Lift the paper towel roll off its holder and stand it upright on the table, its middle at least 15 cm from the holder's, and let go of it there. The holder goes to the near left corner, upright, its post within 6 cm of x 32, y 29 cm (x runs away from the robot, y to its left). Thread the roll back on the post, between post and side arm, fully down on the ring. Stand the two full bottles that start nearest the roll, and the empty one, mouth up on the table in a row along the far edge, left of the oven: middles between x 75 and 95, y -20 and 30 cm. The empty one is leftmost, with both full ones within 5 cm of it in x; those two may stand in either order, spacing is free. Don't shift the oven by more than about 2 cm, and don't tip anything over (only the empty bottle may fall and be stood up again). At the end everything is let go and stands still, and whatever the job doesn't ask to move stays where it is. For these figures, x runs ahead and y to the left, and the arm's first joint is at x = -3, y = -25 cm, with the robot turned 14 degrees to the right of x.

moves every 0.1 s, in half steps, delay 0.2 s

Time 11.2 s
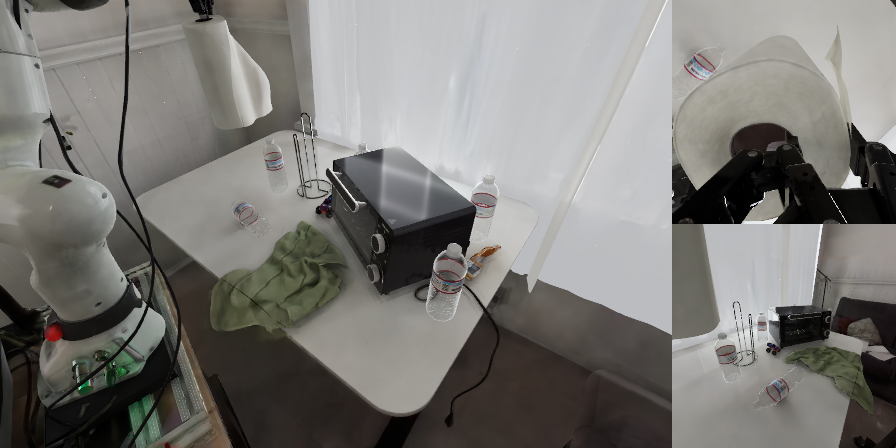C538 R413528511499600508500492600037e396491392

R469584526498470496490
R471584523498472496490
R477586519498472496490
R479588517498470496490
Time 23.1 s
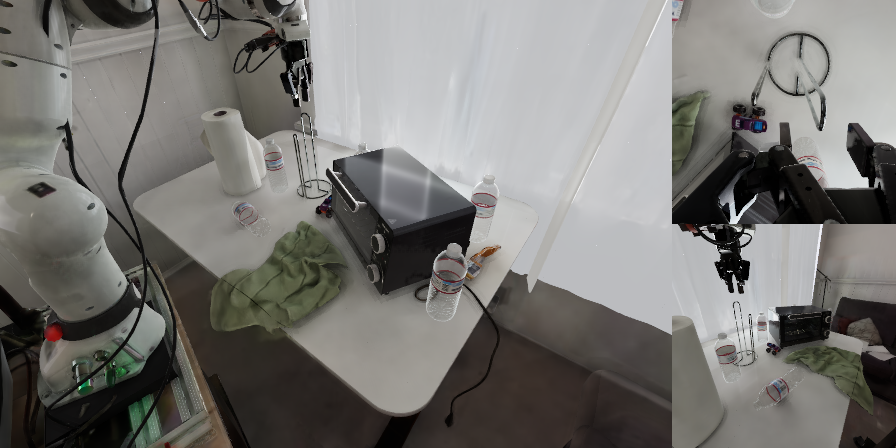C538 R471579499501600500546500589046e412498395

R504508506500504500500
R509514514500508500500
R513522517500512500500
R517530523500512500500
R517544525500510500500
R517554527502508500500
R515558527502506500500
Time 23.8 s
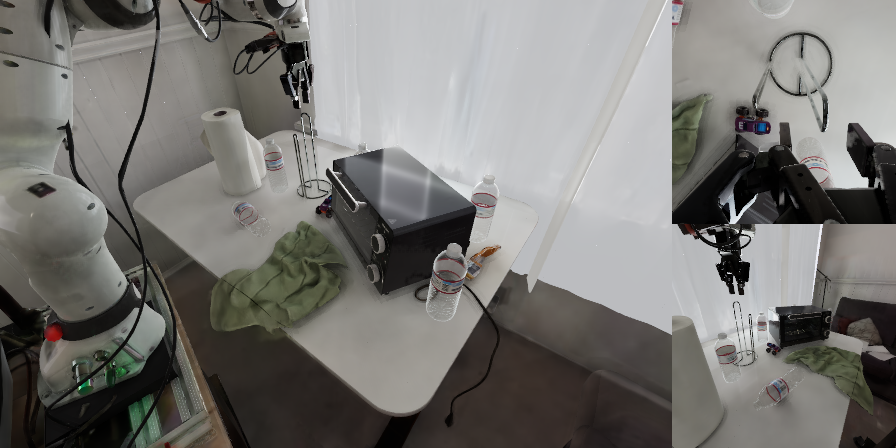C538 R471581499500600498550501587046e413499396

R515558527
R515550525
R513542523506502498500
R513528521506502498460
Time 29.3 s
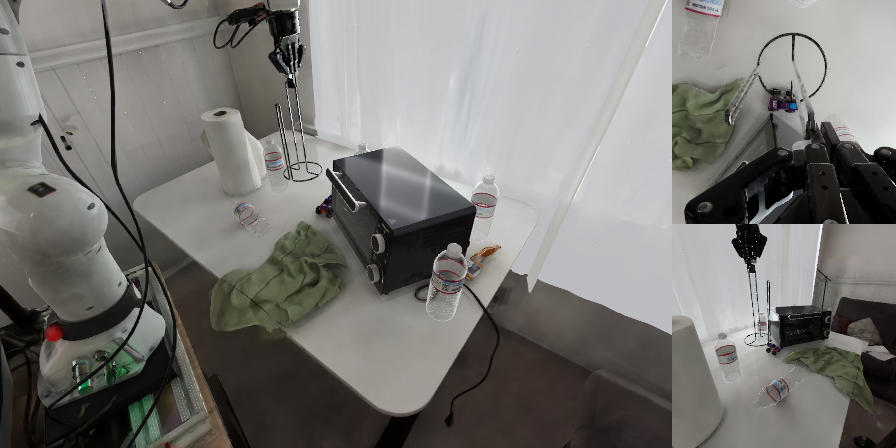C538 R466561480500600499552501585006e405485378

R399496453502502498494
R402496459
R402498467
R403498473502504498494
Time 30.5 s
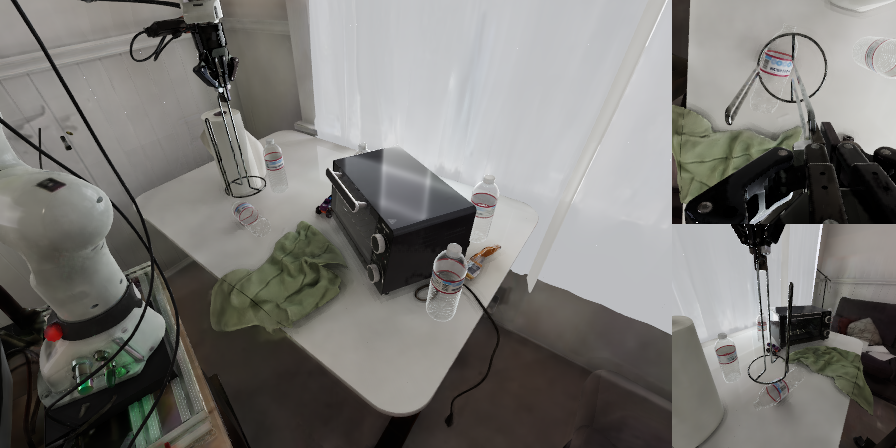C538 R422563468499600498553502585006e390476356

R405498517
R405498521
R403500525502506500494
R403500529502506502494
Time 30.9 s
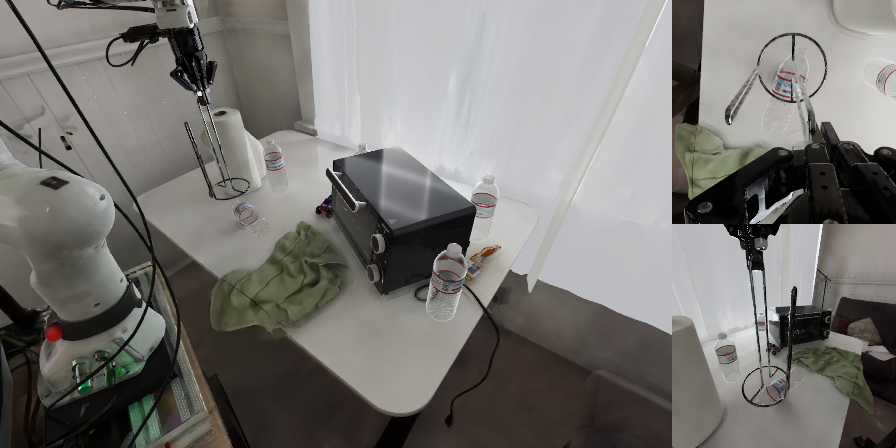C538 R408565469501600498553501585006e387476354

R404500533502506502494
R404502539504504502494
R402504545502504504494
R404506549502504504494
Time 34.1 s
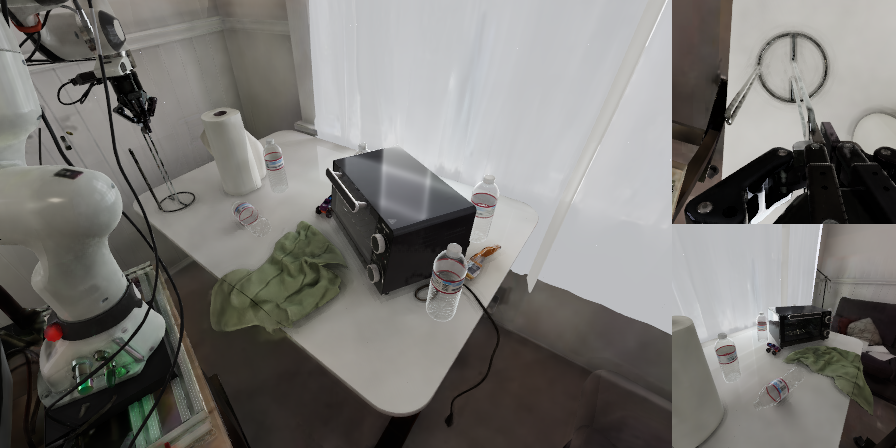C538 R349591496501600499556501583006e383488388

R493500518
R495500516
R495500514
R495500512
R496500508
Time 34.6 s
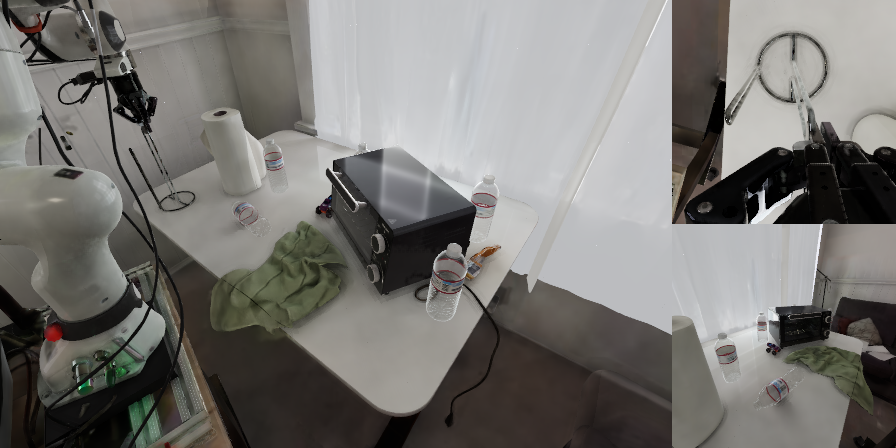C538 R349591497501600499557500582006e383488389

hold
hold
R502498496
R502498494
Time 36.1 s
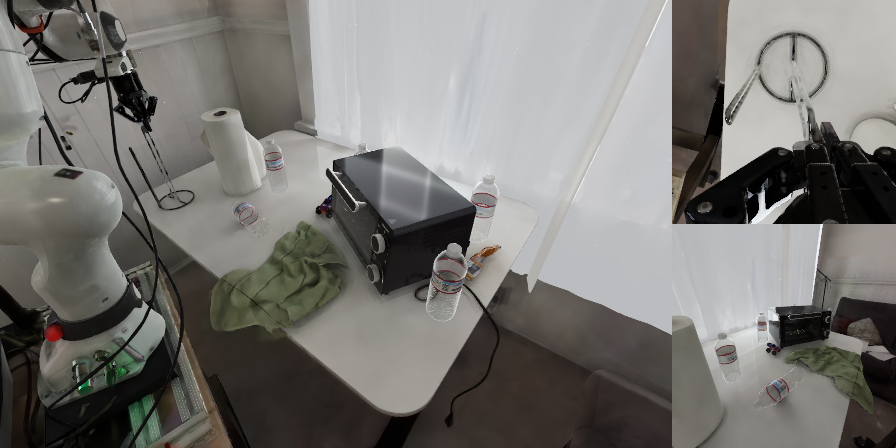C538 R348591499500600499557500582006e383489390

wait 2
R502500498500502500529
R500500498500502500529
R500500498500502500528
R498500500502500500518
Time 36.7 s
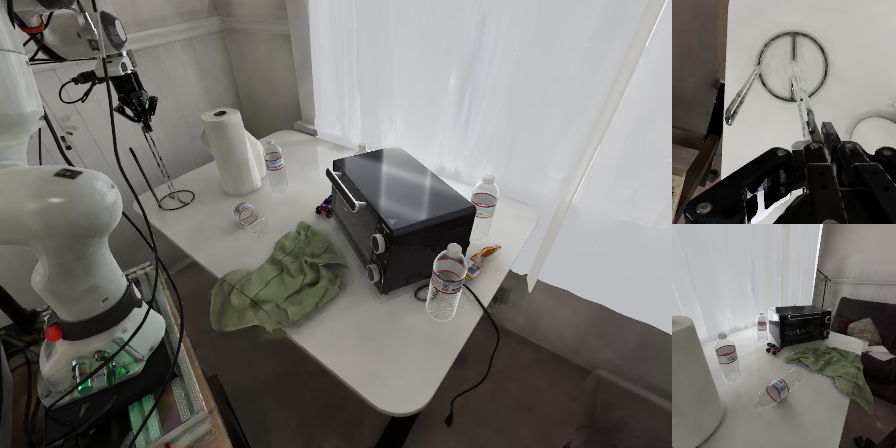C538 R348591499501600499557501582017e383489390

R498500500502500500508
hold
hold
hold
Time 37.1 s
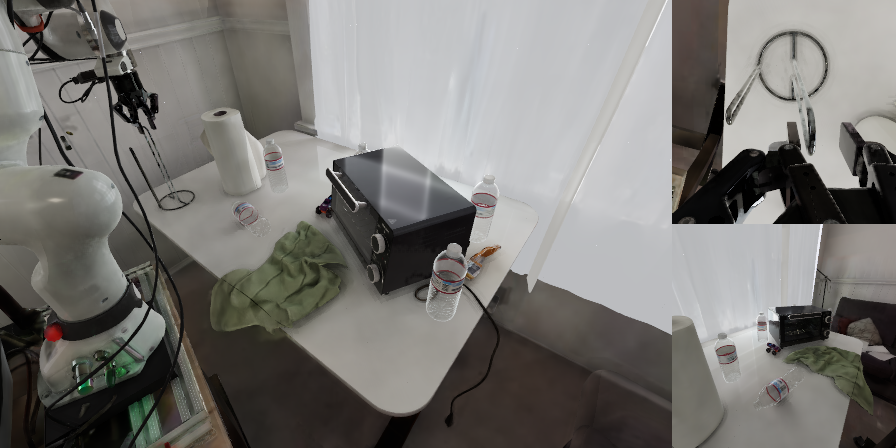C538 R348591498501600499557500582035e383489390

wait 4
R500480502
R500458502
R502442502
R504430502498498500500
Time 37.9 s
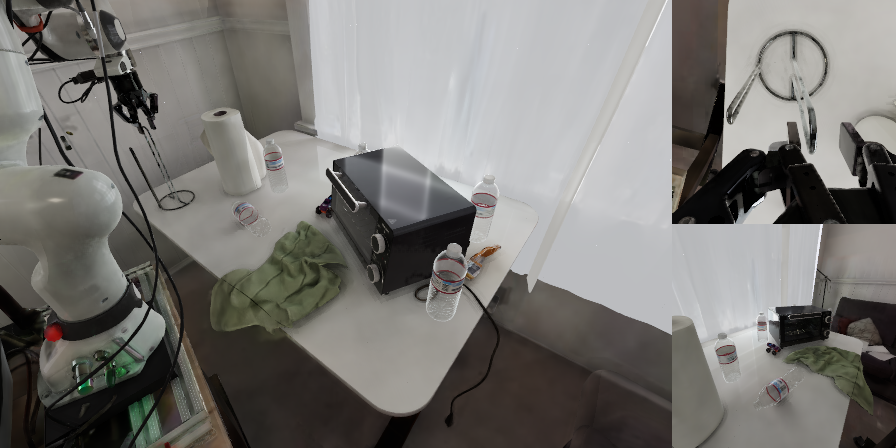C538 R348590499501600500557499582035e383488389

R520436507496484500500
R537442516494472502500
R557456527494458502500
R572464536494448502500
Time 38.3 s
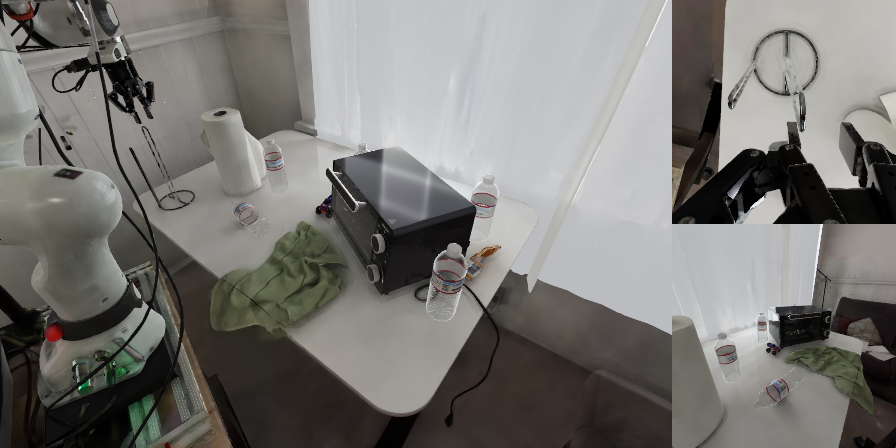C538 R350581499502600502554497584035e383487386

R580472540494444502509
R582478540494442502509
R584488542492440502513
R584496542492440502506
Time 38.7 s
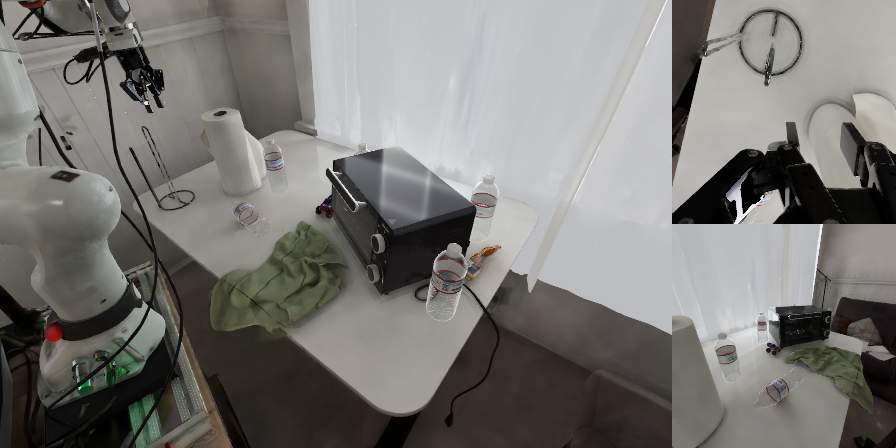C538 R362575503502600503532496595044e386487386

R584502546492438502508
R585506548492438502500
R585506548494438502500
R585506550494440502500
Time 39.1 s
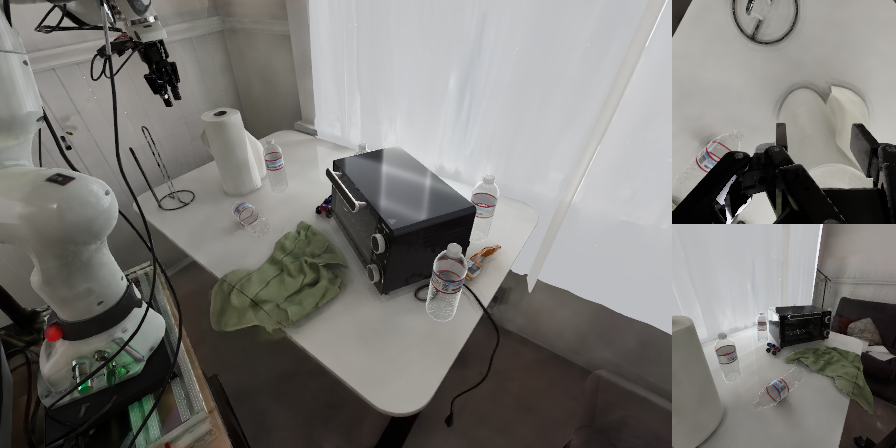C538 R376574508502600503504497600053e389488388

R560504537494456502500
R554504535494460502500
R548506534494462502500
R546506534494462502500
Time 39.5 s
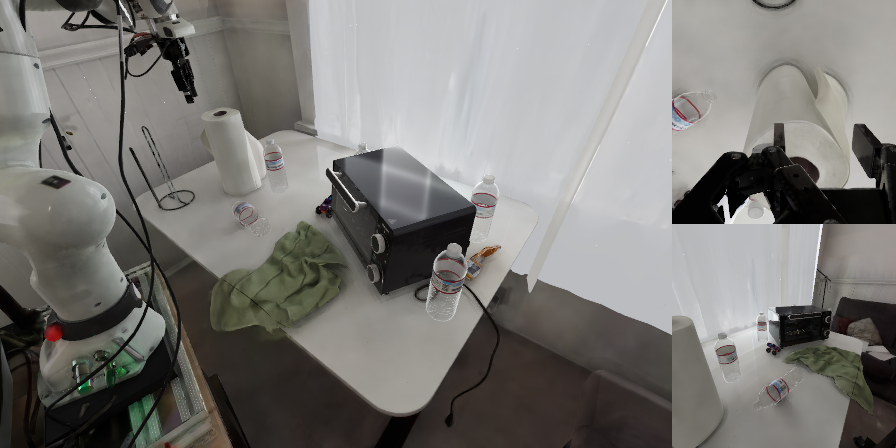C538 R387574513502600503481497598053e393490392

R537506528492470502500
R533508524492474504500
R527510523494476504500
R525512523494478504500
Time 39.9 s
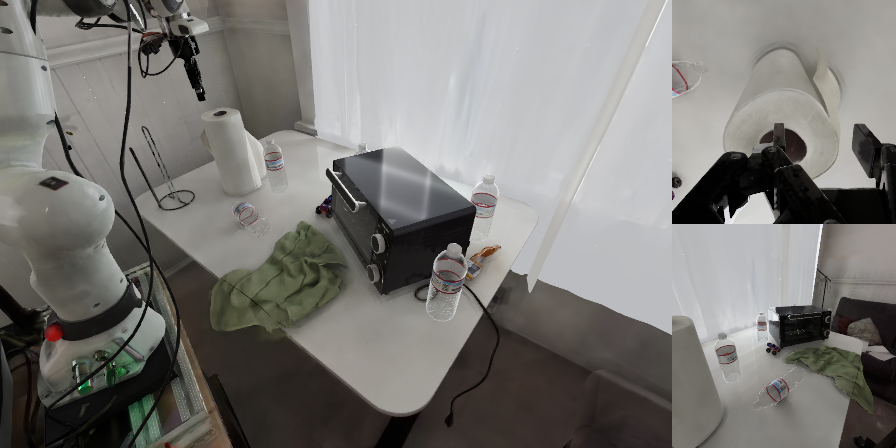C538 R393574515502600503467498594053e395492394

R523512519494480502500
R523510519494480502500
R519510517494482502500
R519512515494484502500
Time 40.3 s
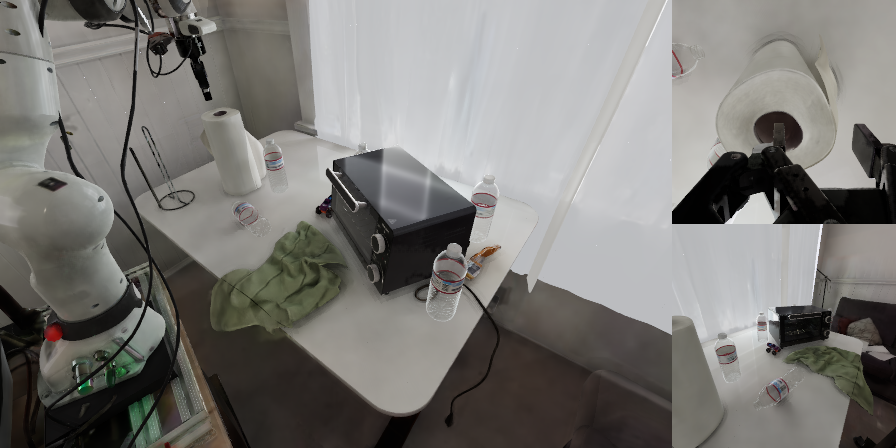C538 R396575517501600503460498592053e396494396

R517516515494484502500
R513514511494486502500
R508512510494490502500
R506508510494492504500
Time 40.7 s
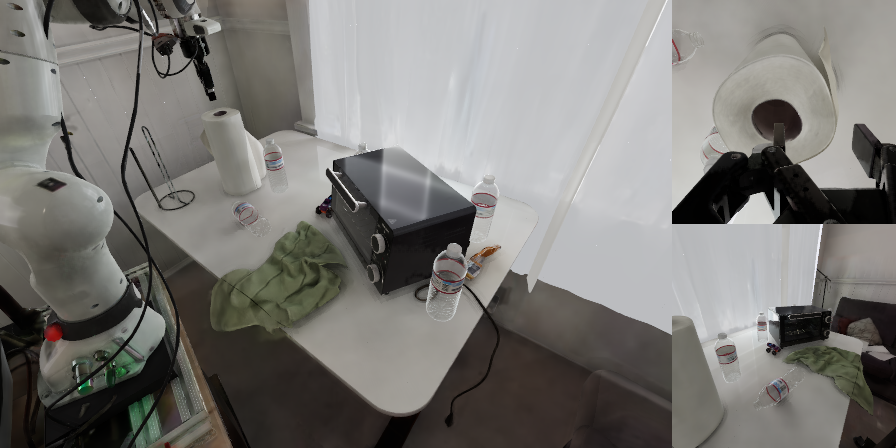C538 R398576518502600503454498589053e397495397

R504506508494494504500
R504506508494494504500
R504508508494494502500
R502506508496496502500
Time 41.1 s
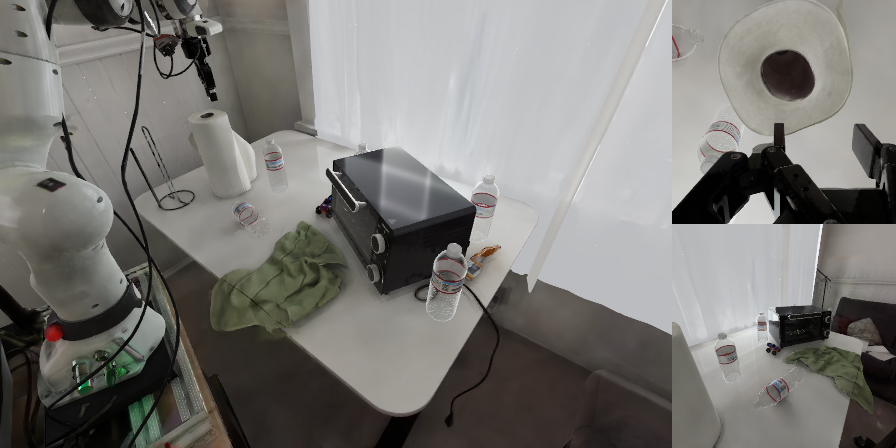C538 R399576518501600502453499588053e398496398

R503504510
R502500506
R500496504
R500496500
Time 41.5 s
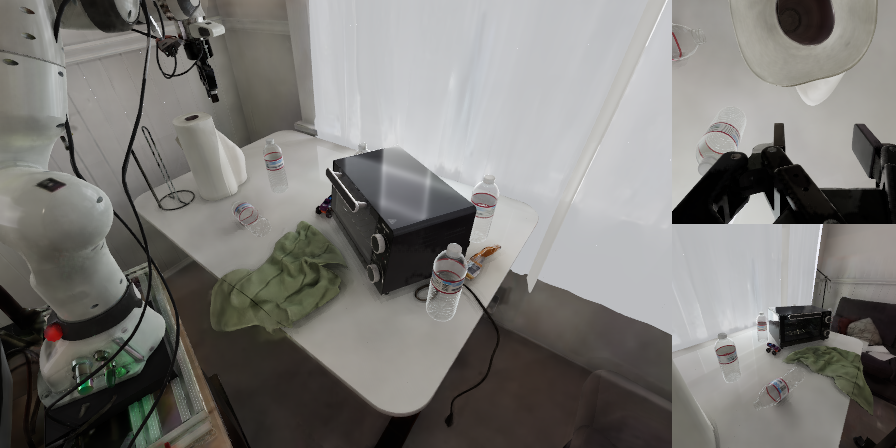C538 R399578519500600500452500588053e398497400

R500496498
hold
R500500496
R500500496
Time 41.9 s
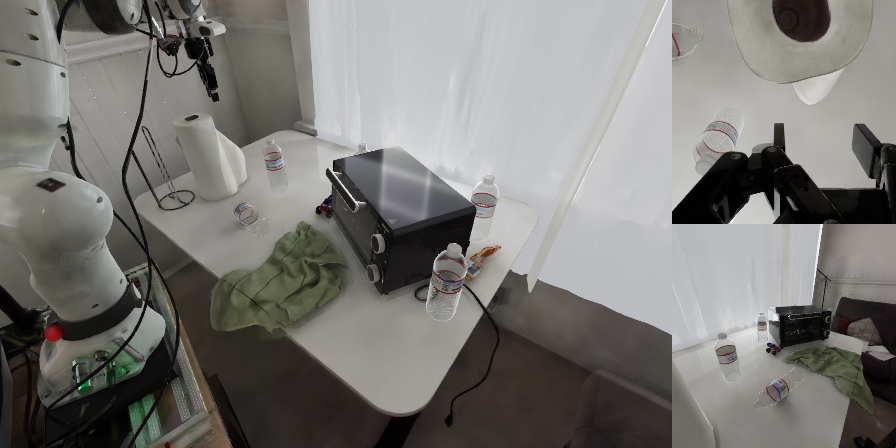C538 R399577520500600500451500587053e398498400

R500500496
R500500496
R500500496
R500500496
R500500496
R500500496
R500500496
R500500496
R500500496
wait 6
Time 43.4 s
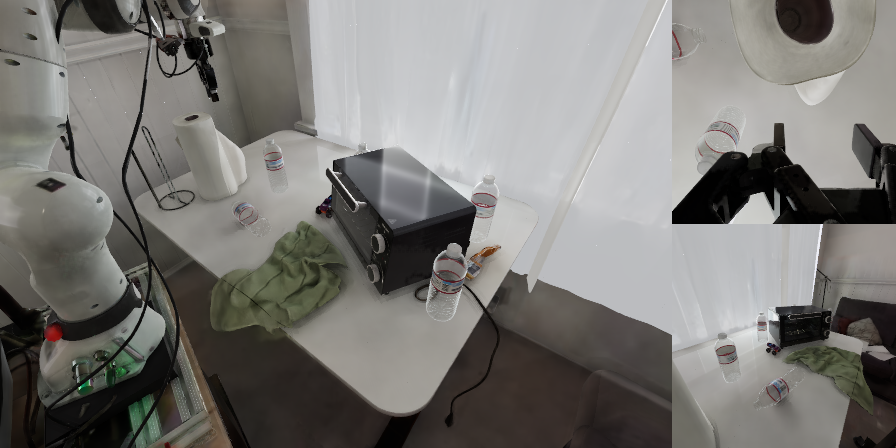C538 R399577519500600500451500587053e398498400

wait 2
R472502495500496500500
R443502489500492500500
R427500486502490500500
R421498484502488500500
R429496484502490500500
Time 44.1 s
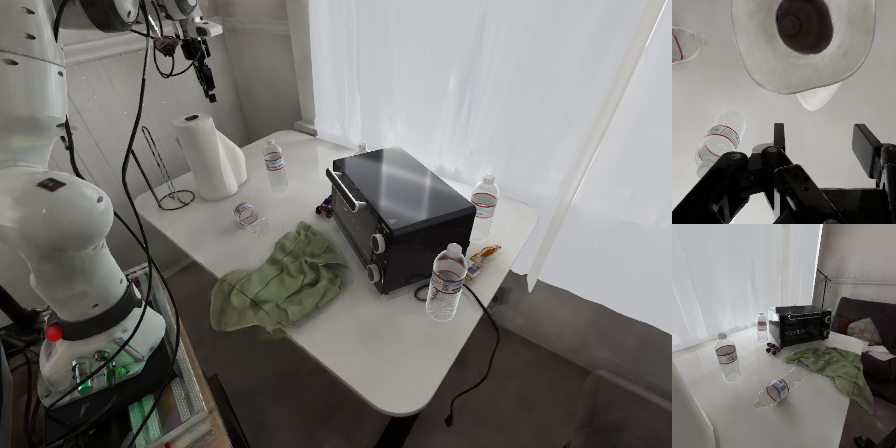C538 R394577518500600499449501586053e397497399

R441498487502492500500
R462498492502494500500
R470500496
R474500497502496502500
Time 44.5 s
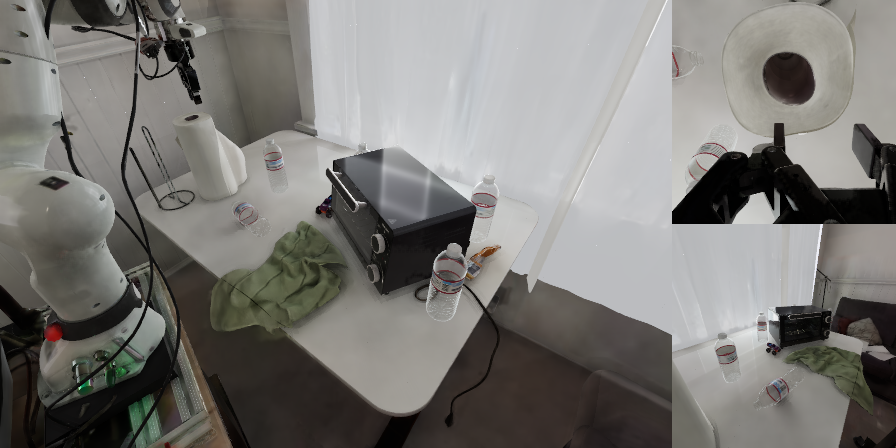C538 R384577515501600499445501584053e394495397

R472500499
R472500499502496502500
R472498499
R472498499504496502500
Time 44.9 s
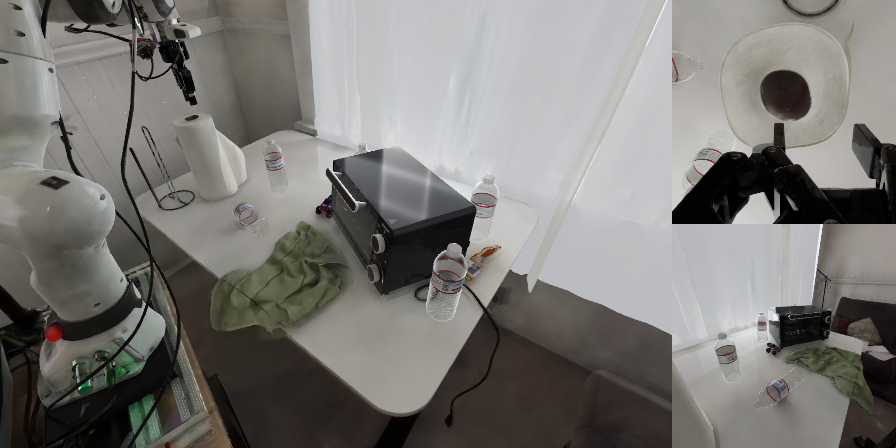C538 R382577514501600499444501583053e393494396

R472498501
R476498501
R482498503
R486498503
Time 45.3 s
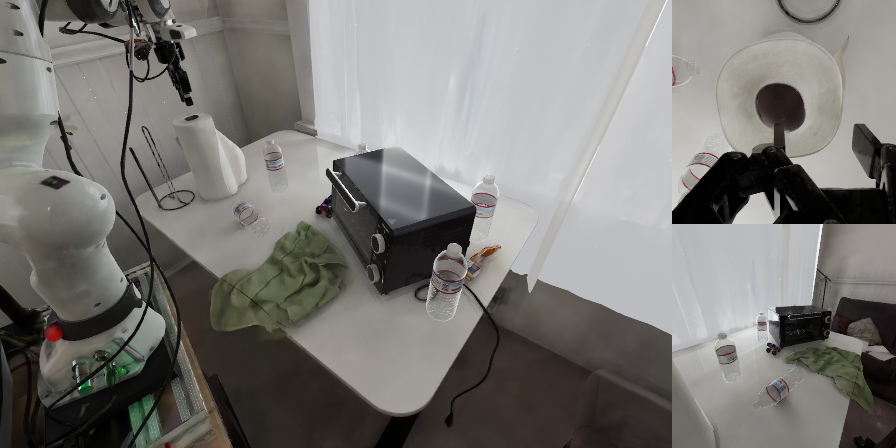C538 R379577514501600500443501582053e393493396

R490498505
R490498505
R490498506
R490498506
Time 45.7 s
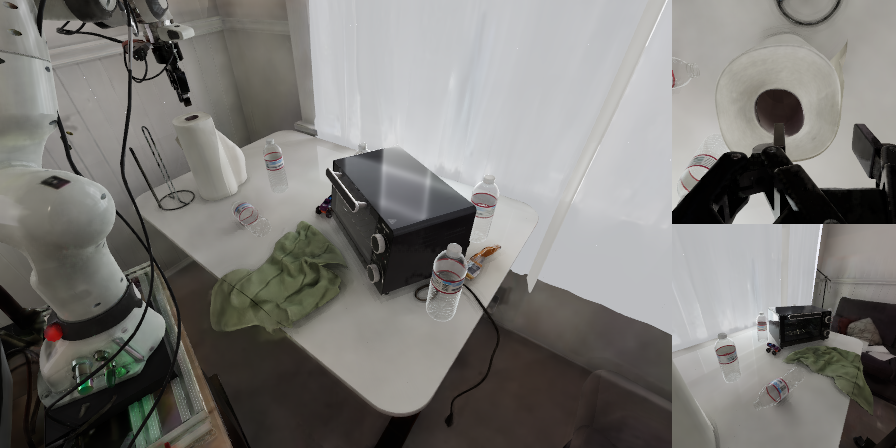C538 R378577513501600500443501582053e393493395

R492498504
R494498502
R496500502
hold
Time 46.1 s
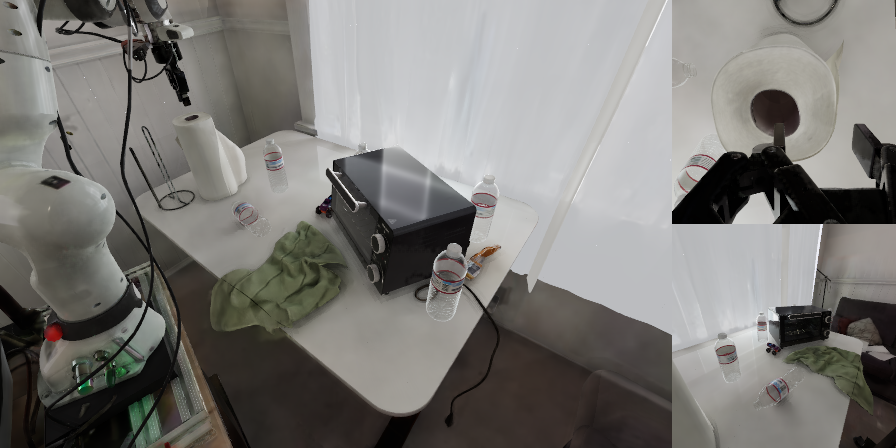C538 R377577514500600501442500582053e392493395

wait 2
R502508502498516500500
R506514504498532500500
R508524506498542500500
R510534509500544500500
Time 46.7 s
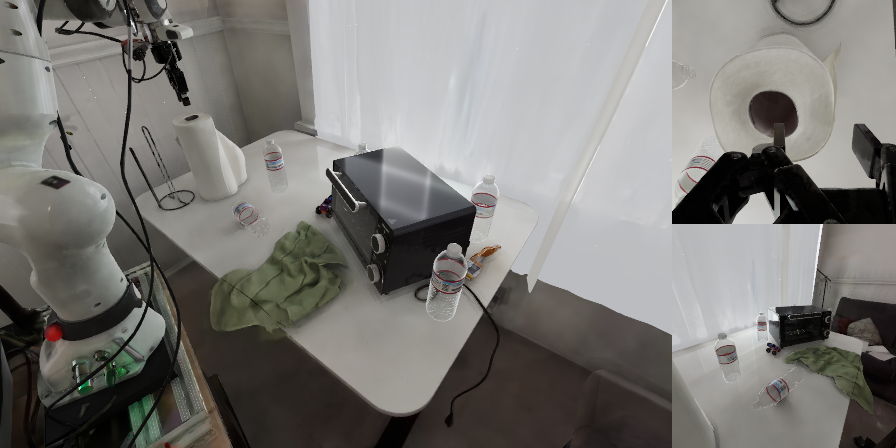C538 R377577514500600501447499585053e392493395

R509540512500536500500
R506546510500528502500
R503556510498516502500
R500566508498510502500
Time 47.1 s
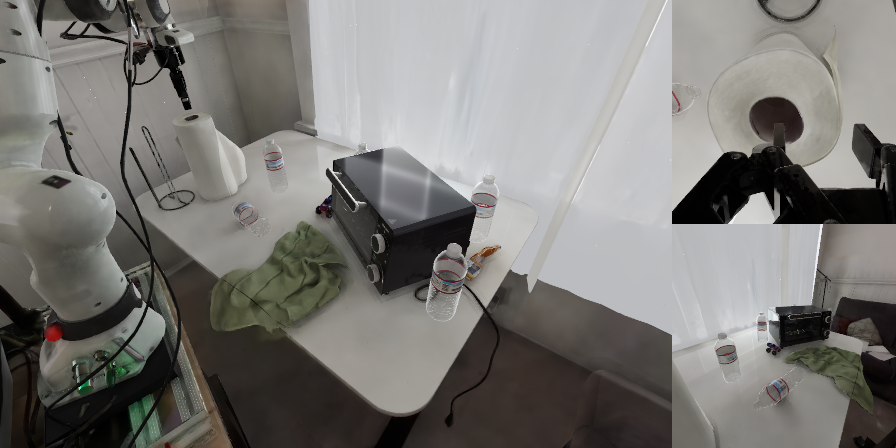C538 R379581514501600501465499594053e393494396

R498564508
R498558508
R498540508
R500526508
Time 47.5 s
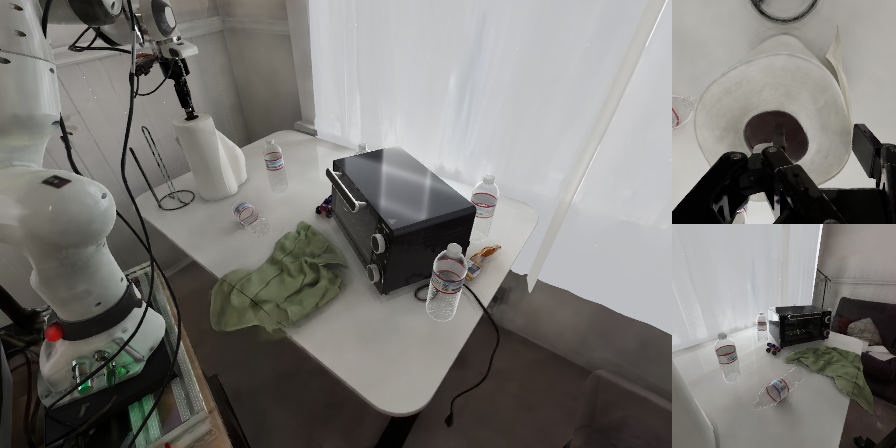C538 R379588514500600500469500595053e393495398

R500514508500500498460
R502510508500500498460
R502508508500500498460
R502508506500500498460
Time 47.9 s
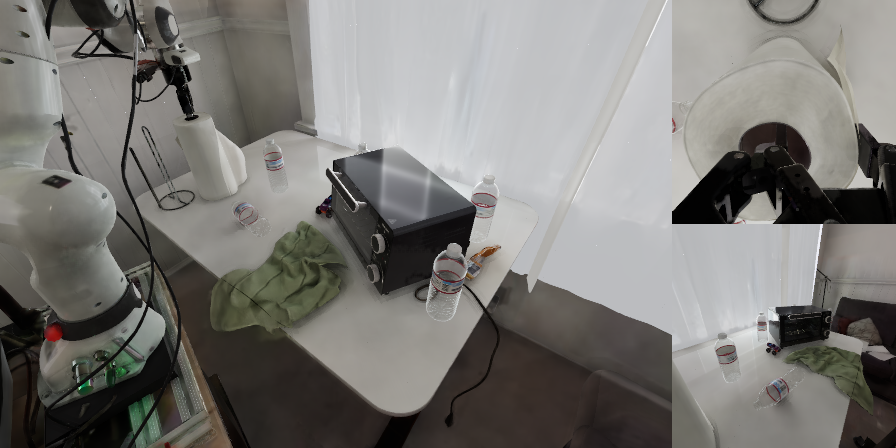C538 R379592514500600500469500595040e393496399

R502508506500500498463
R502508506500500498463
R502508506500500498463
R504508506
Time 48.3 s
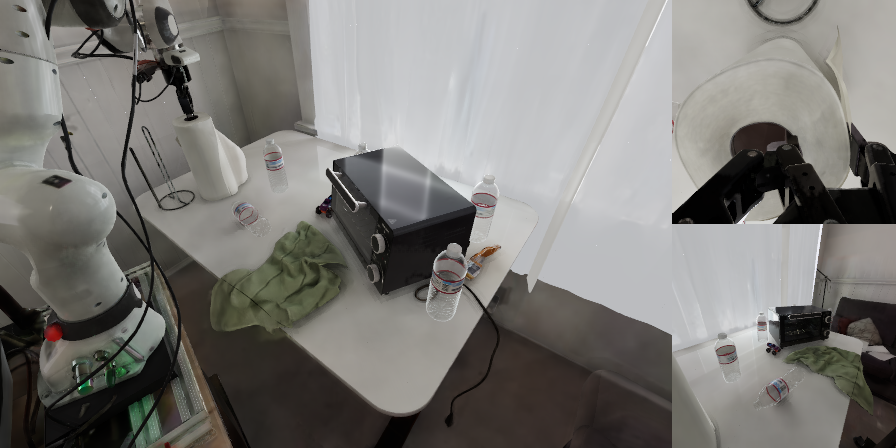C538 R379592514500600500469500595037e393496399

R504508506
R502506504
R502506504
R502488504
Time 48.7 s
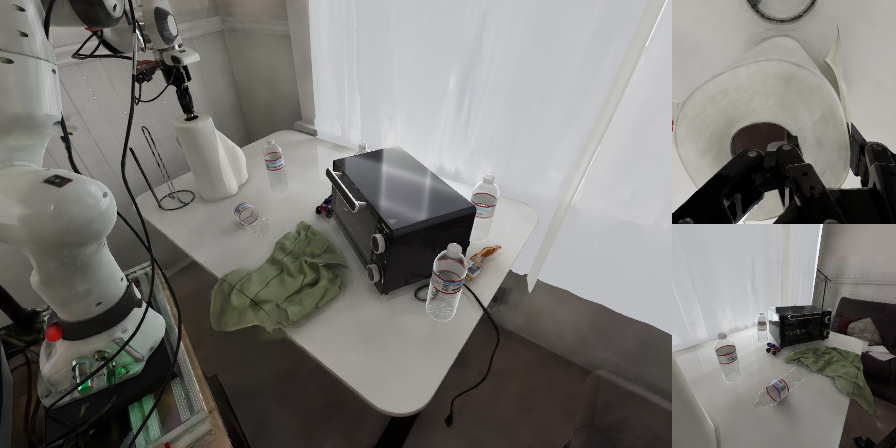C538 R379592515500600501469499595037e393496399

R502470504
R502436504
R500404502
R500410500
R498426494
R495450490
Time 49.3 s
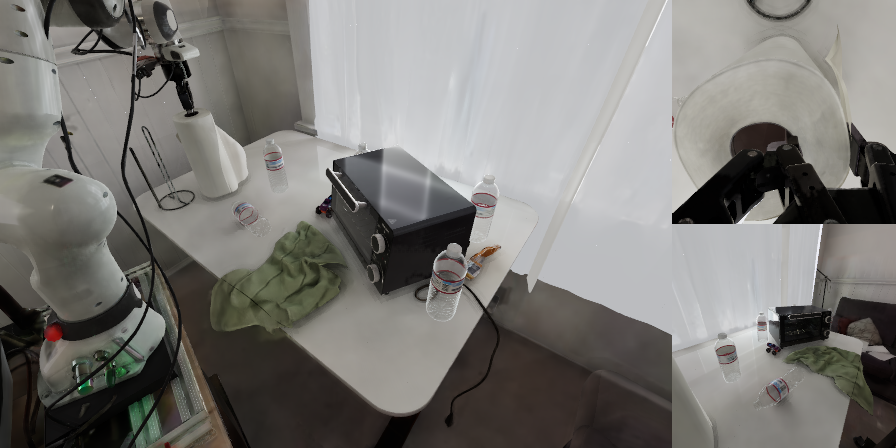C538 R380586516501600501470499595037e392496399

R495466486
R495472486
R495472486
R495472488
